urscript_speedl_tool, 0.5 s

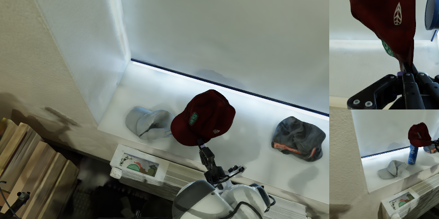R 155 1064 385, -38 -11 92, -5 99 10, 4. Camera 1311, 1 89 45, 100 -1 0

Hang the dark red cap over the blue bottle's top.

speedl(in_tool([-0.002, 0.001, 0.001, 0.00, 0.00, -0.01]), a=5)
rq_move(255)
